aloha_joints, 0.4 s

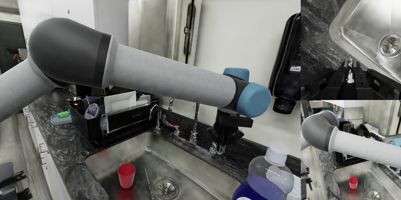R joints -210 -33 46 -104 -90 113, 795 -303 99, 1 0 -100, -61 79 -1, 7. Camera 244 -462 434, 67 69 -29, 72 -69 4
[-3.664, -0.575, 0.809, -1.809, -1.569, 1.966, 0.09]

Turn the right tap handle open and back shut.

[-3.635, -0.656, 0.973, -1.889, -1.571, 2.471, 0.00]
